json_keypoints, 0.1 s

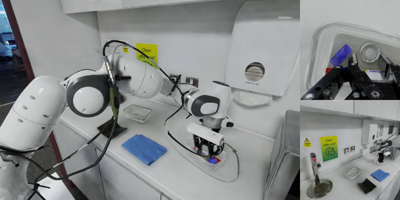R 621 -308 16, -12 1 -99, 0 100 1, 41. Camera 46 -538 574, 65 63 -43, 69 -72 -2
{"arm": {"points": [636.1, -309.1, 134.7, 621.2, -338.5, 15.3, 621.3, -277.6, 15.9]}}

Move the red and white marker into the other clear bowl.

{"arm": {"points": [635.1, -308.9, 136.6, 620.0, -338.6, 17.4, 620.1, -277.7, 17.8]}}
